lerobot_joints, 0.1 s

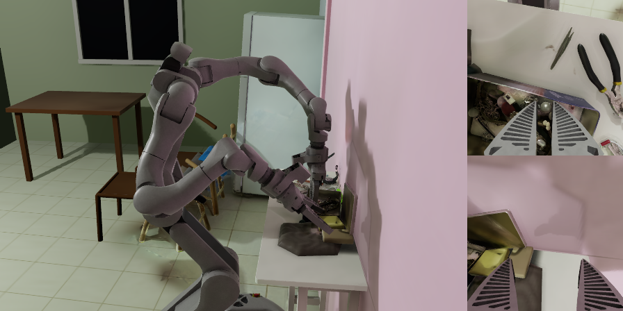R joints -96 -25 31 -151 74 -76 -34, 324 -314 142, 77 3 -63, 3 -100 -2, 119. L joints -27 20 124 -79 6 -31 -55, 359 54 25, 0 0 -100, -1 100 0, 27. Base. Camera 27 -1571 821, 0 94 -34, 100 -1 0
{"right_j1.pos": -95.6, "right_j2.pos": -25.3, "right_j3.pos": 31.4, "right_j4.pos": -150.6, "right_j5.pos": 73.7, "right_j6.pos": -76.2, "right_j7.pos": -33.8, "right_grip.pos": 99, "left_j1.pos": -27.1, "left_j2.pos": 20.2, "left_j3.pos": 124.0, "left_j4.pos": -79.2, "left_j5.pos": 5.8, "left_j6.pos": -31.0, "left_j7.pos": -54.9, "left_grip.pos": 23, "forward.pos": 0.0, "left.pos": 0.0, "turn_left.pos": 0.0}

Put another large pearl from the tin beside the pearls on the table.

{"right_j1.pos": -95.6, "right_j2.pos": -25.3, "right_j3.pos": 31.4, "right_j4.pos": -150.6, "right_j5.pos": 73.7, "right_j6.pos": -76.2, "right_j7.pos": -33.8, "right_grip.pos": 99, "left_j1.pos": -27.0, "left_j2.pos": 20.0, "left_j3.pos": 124.0, "left_j4.pos": -79.1, "left_j5.pos": 5.6, "left_j6.pos": -30.8, "left_j7.pos": -55.1, "left_grip.pos": 16, "forward.pos": 0.0, "left.pos": 0.1, "turn_left.pos": 0.0}
